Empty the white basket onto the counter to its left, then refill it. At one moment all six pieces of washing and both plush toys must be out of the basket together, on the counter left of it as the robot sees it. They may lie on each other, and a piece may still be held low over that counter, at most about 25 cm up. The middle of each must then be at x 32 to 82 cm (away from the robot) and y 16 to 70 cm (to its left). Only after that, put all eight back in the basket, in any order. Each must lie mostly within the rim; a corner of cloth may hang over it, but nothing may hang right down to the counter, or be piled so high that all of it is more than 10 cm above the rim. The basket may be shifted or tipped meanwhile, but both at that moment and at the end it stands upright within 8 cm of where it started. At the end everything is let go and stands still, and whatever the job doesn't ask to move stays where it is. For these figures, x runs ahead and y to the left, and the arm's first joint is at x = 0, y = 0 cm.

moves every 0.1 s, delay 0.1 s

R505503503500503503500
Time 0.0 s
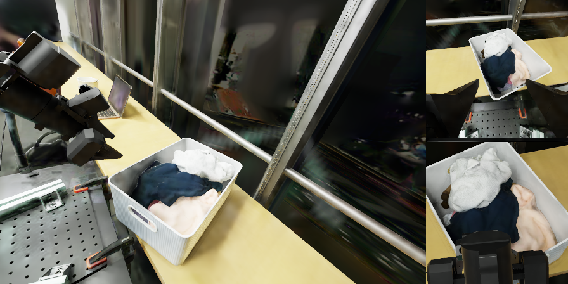C529 R458568339563564543559496419086

R511505506501506505500
R519509512502511509500
R525512515501516512500
R530514518501519514500
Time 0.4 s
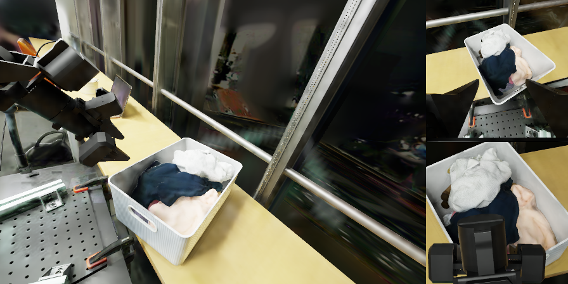C529 R464573342560571535547504412086

R531516519502519515500
R532516520502519515500
R531517520502520516500
R529515518502519515500
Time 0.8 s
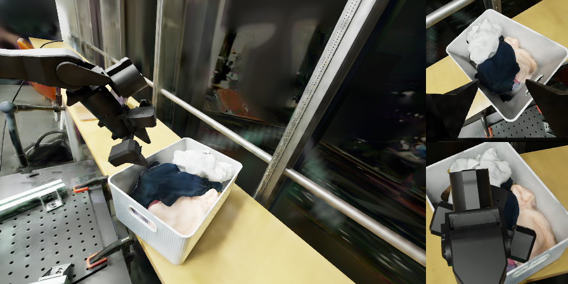C529 R475580350551583521519513403086

R527514517502517513500
R520510511501512509500
R513507508501508507500
R506503504500504503500
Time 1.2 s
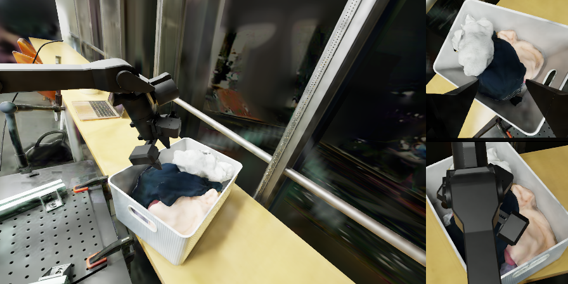C529 R482585354542590513499515401086

R502500501
hold
hold
hold
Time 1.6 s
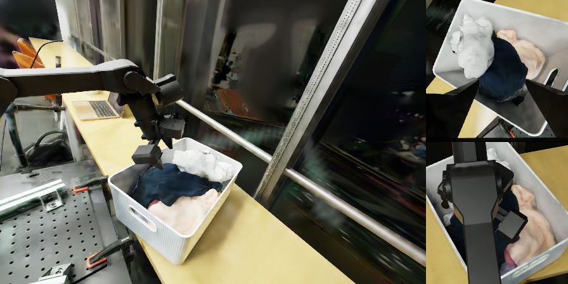C529 R483585355542590513497515401086

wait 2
R502510500499500502500
R503521500497499504500
R504534501495499507500
R505541501494500508500
R504537501495500507500
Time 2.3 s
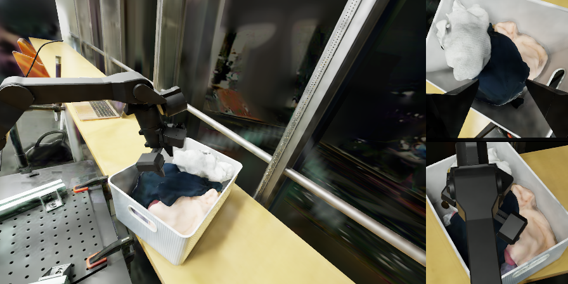C529 R484597355534594507497509400086

R503530500496500506500
R502525500497500504500
R501524501498500504500
R501527499497500504500
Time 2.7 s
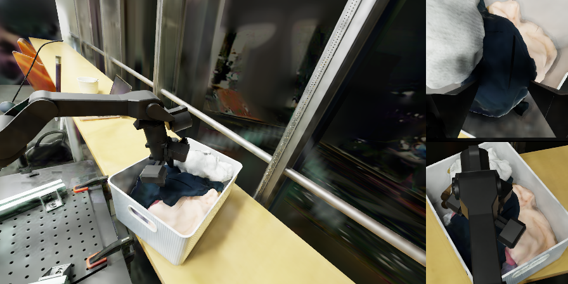C529 R485606355530595504496506400086

R500530499497500505500
R499530499496500505500
R498529499496500505500
R498516500498500503460
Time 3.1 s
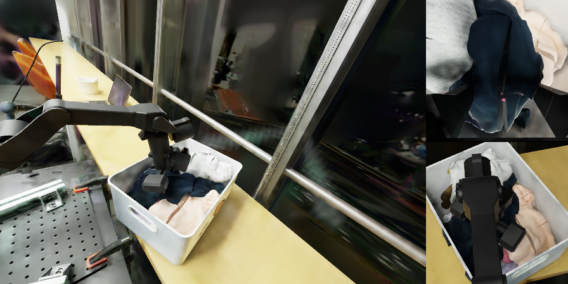C529 R486613354526596501495502400086

R497512500499500503460
R497509499499500502460
R498509499499500502460
R496509501499499503463
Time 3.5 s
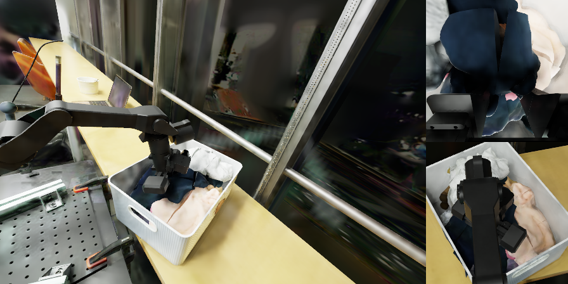C529 R485615353526597500495501400025

R498507502500499502476
R499505501500500502477
R499506500499500502477
R499505501500500501477
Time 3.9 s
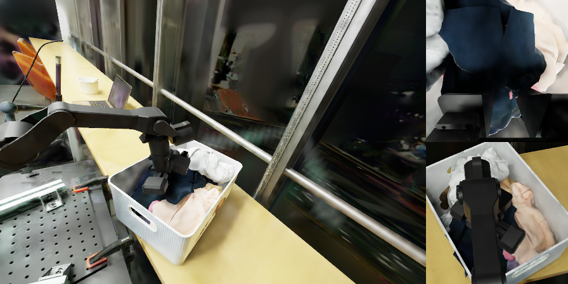C529 R485616354524597500495501400024

R499505501
R499504501
R499505500
R499505500
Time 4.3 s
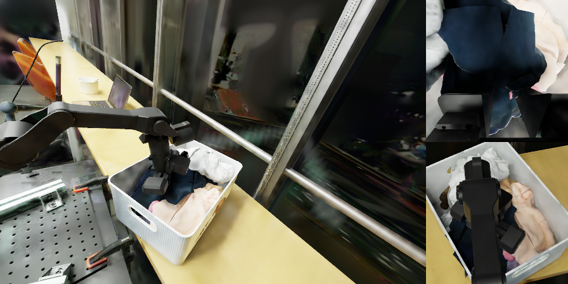C529 R485616354524597500495501400024

R499505500
R499505500
R499505500
R499505500
R499505500
R498505501
R498504500
R499504500
R499504501
R499497501
R500489501501500499490
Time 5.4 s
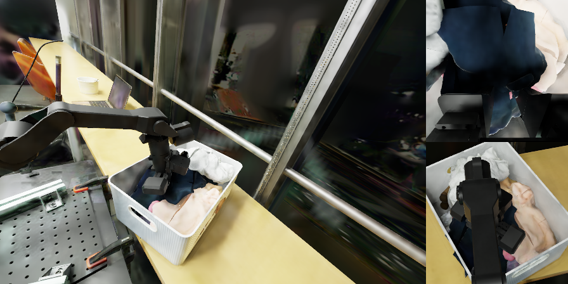C529 R485616354524597500495501400024

R500485501
R500482500501500498490
R500480500502500497490
R501481500503500496490
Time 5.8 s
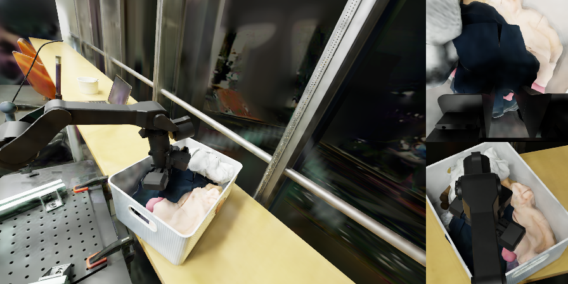C529 R485610354526597501496503400024

R502474500504500494490
R501469500505500492490
R502456499508500489490
R503447499510500486490
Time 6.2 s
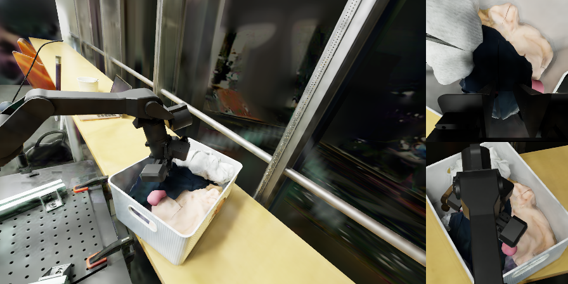C529 R486598354535593508496510401024

R503442499510500484490
R502441499510500484490
R502441499510500484490
R502440499511500484490
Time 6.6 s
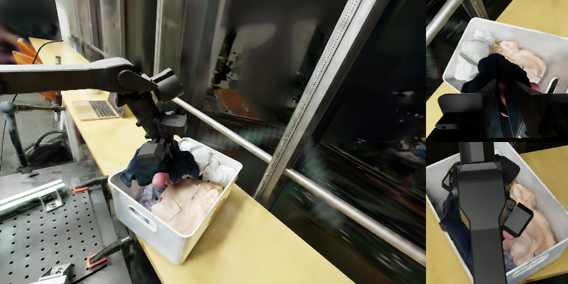C529 R488576354554582520500524403024

R503442498511500484490
R503445499510500485490
R502457499508500489490
R501469499505500492490
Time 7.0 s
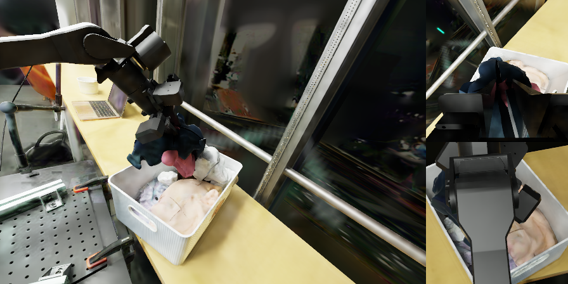C529 R490555355569566530506536407024

R500484499503500496490
R500494499
R500498500
hold
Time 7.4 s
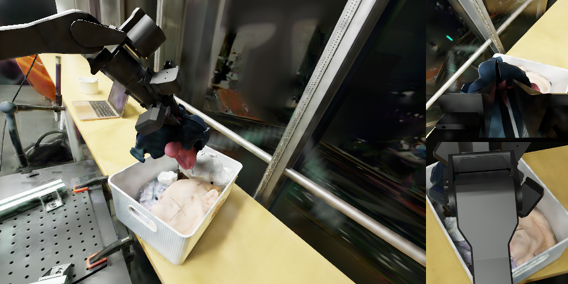C529 R490552355571563531507537408024

hold
hold
R500498500
hold
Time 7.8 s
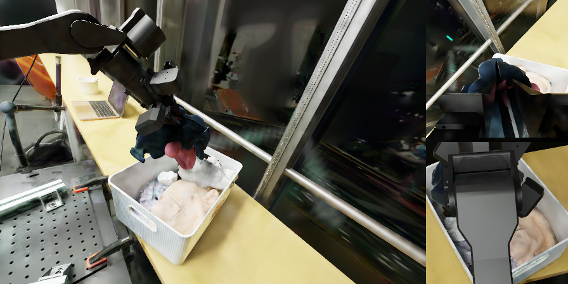C529 R490552355571563531507538408024

hold
hold
hold
hold
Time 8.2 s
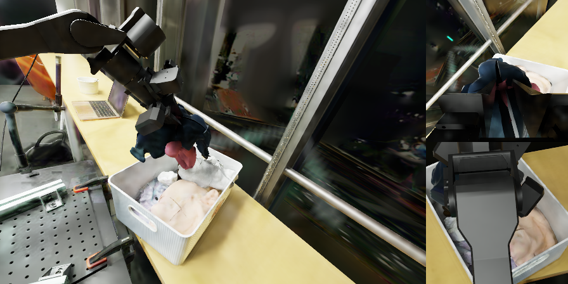C529 R491551355571563531507538408024

hold
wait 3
R493499508500498499490
R486500516500495499490
R473500530501492499490
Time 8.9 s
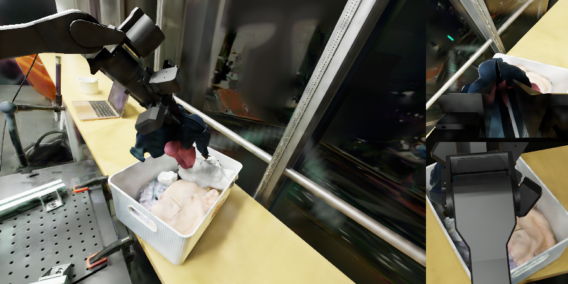C529 R488552358571562534510538408024

R465500537502490499490
R460500544503488499490
R459500544503487499490
R458500545502487498490
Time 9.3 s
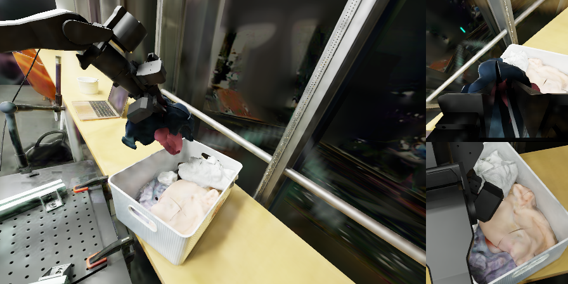C529 R474551375565560546525540412024

R458500545502487498490
R458500545502488498490
R458500545502488499490
R459504546502488499490
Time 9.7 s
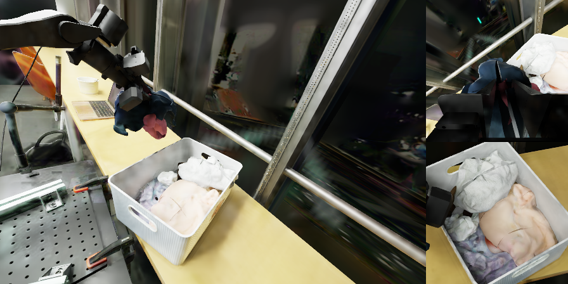C529 R457551394558557559541542419024

R460506546502488499490
R465516544500489499490
R468524542498490500490
R476532536496492501490
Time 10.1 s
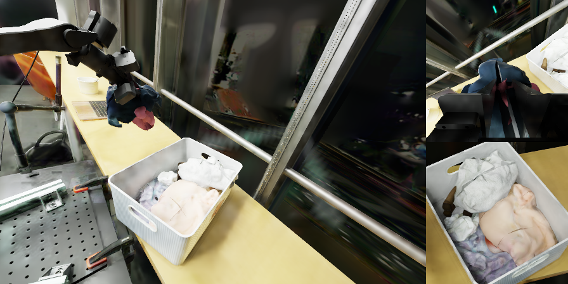C529 R442558412548556567553542427024

R481537531495493502490
R488542525495495502490
R491546522494496503490
R495548519493498503490
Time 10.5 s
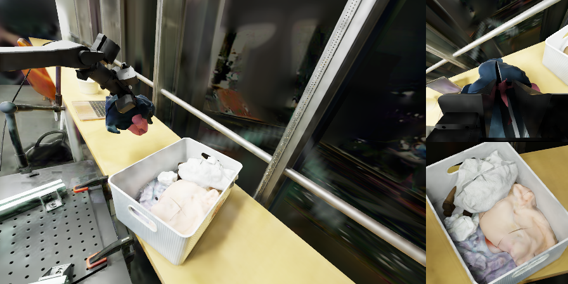C529 R437574423541563566558539428024

R498549517492498503490
R499550516492498503490
R498549516493498503490
R498549516493498502490
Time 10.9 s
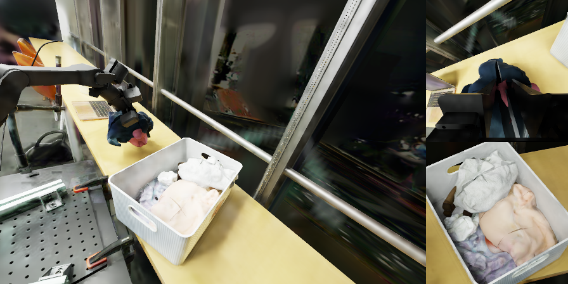C529 R436595429537572560558533425024

R498549516493498503490
R500544514494499502490
R501538511495499502490
R501533509496500501490
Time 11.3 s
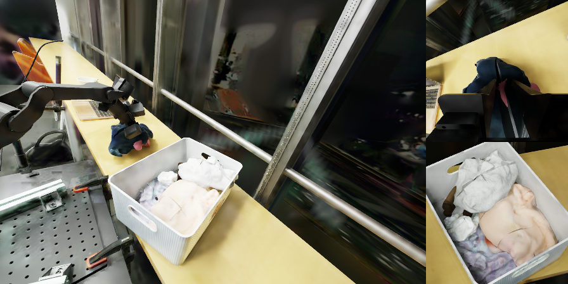C529 R435612434533577555558529424024

R501532507496500501490
R502528506497500501490
R502526505
R501515503499499500532
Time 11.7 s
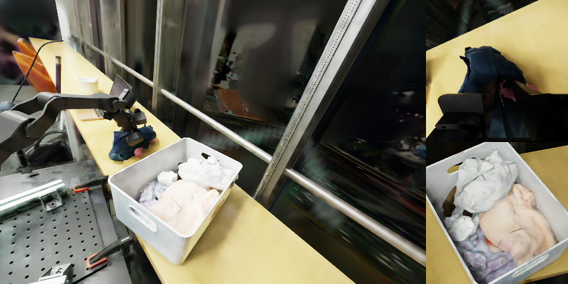C529 R436622436532579552558527423024

R500509500499499500532
R500504499499500501529
R499503499499500501508
hold
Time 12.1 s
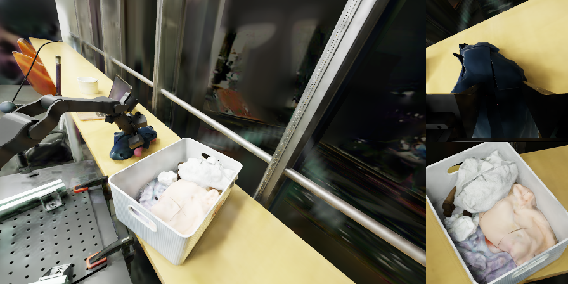C529 R436624437532579552558527423056

R500502499
hold
hold
hold
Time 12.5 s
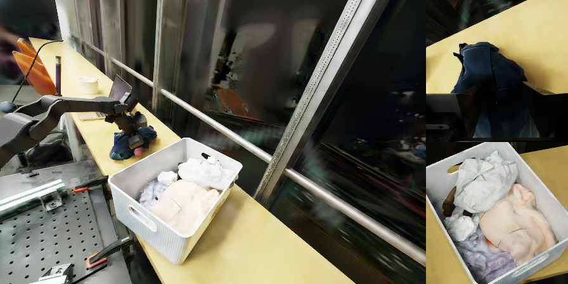C529 R436624436532580551558527423055

hold
hold
hold
hold
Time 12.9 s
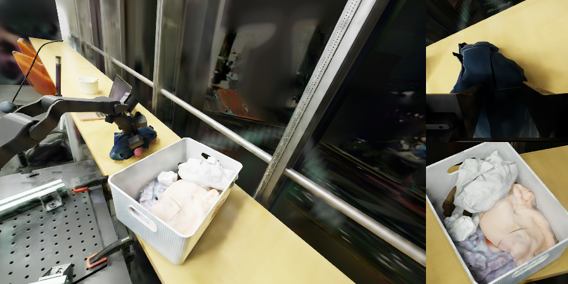C529 R436625436532580551558526423055

R497490495
R494481491
R492471485
R490467482
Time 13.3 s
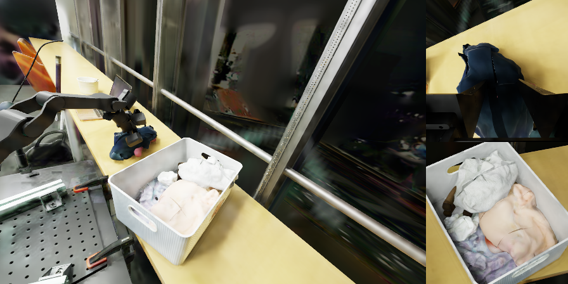C529 R434618433531580551558527423055

R493465479
R498464478500500499500
R514468473499501497529
R527471469498501496529
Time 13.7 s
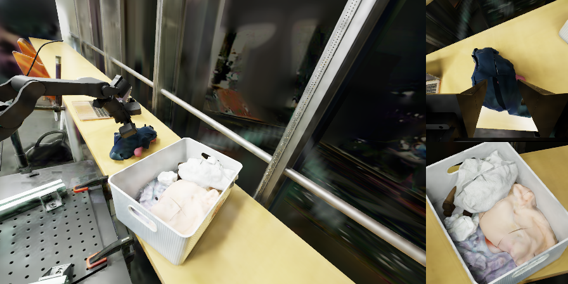C529 R433603425532579552558526423068

R541474466497501494516
R548476465497501494500
R551480464497501493500
R553481463497501493500
